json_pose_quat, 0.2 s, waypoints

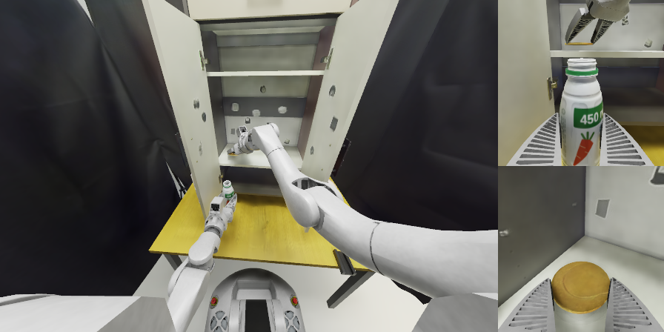R 665 109 362, 75 36 -55, 44 -90 0, 90. L 412 135 229, 97 -10 -22, -10 -100 0, 64. Base. Camera -110 26 754, 84 0 -55, 0 -100 -1
{"right": {"position": [0.665, 0.109, 0.362], "rotation": [0.106, -0.857, -0.198, -0.463], "gripper": 0.090}, "left": {"position": [0.412, 0.135, 0.229], "rotation": [0.030, 0.779, -0.040, 0.625], "gripper": 0.064}, "base": [0.000, 0.000, 0.000]}

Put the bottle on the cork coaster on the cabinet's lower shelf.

{"right": {"position": [0.669, 0.111, 0.355], "rotation": [0.105, -0.855, -0.199, -0.466], "gripper": 0.087}, "left": {"rotation": [0.030, 0.778, -0.040, 0.626], "gripper": 0.060}, "base": [0.000, 0.000, -0.001]}
